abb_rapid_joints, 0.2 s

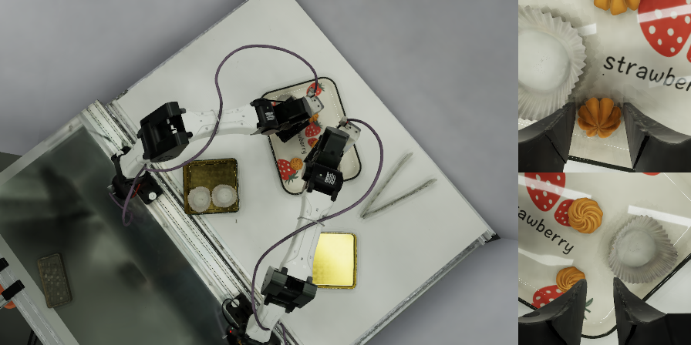R joints 31 138 130 -53 7 13, 480 -27 92, 46 14 -88, 29 -96 -1, 25. L joints -22 130 100 -34 -8 -14, 478 123 22, 46 -5 -89, -10 -99 0, 41. Camera 268 -4 957, 5 7 -100, 78 -63 0
T_ROB_R: MoveAbsJ [31.2,137.7,129.5,-53.2,7.1,12.9], vmax, fine, tool0;
T_ROB_R: g_MoveTo 25.0;
T_ROB_L: MoveAbsJ [-22.2,130.0,100.0,-33.5,-7.9,-14.5], vmax, fine, tool0;
T_ROB_L: g_MoveTo 41.2;

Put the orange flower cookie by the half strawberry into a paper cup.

T_ROB_R: g_MoveTo 25.4;
T_ROB_L: MoveAbsJ [-22.2,129.5,101.3,-36.7,-7.9,-14.5], vmax, fine, tool0;
T_ROB_L: g_MoveTo 24.8;
